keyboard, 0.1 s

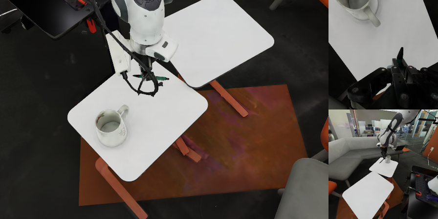R -67 908 584, -8 100 -1, -28 -1 96, 10. Camera 1076, 0 89 45, 100 0 0

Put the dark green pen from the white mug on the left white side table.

> d8 f4 w10 e3 l1 x10
